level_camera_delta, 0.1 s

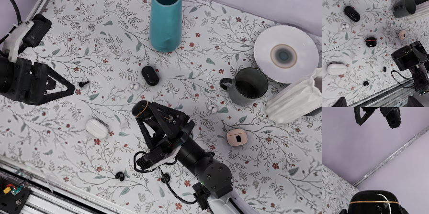R -27 560 143, -71 -30 64, 56 -78 26, 54. L -189 464 171, 64 77 9, 74 -57 -37, 65. Camera 757, 0 96 27, 100 0 0

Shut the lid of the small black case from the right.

R540510489484502505496 L510497499514515489501
